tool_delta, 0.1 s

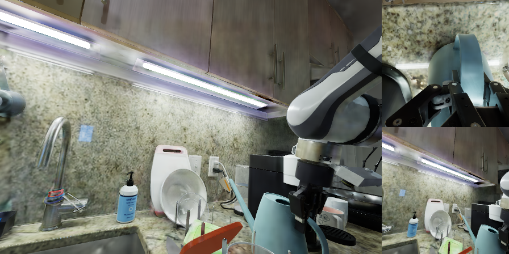R 306 169 426, -9 98 15, -89 -1 -46, 28. Camera 292, -1 -14 99, 100 -9 0

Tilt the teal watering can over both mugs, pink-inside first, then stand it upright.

R501490501501498497532
